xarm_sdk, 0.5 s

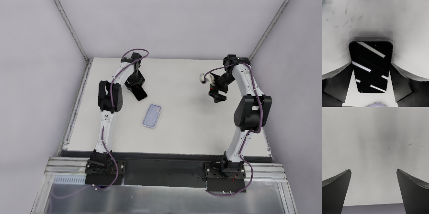R 383 -268 137, 4 39 -92, 100 -10 0, 89. L 508 204 18, 26 17 -95, 57 -82 0, 71. Camera -168 14 949, 49 2 -87, 3 -100 0
right.set_servo_cartesian([382.9, -268.4, 137.3, 179.9, -23.1, 84.3])
right.set_gripper_position(845)
left.set_servo_cartesian([508.4, 204.1, 18.1, 179.8, -18.0, 34.6])
left.set_gripper_position(674)

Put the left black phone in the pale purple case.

right.set_servo_cartesian([382.8, -268.4, 137.3, 180.0, -23.1, 84.3])
right.set_gripper_position(850)
left.set_servo_cartesian([451.2, 183.5, 75.1, 179.8, -17.7, 25.3])
left.set_gripper_position(521)
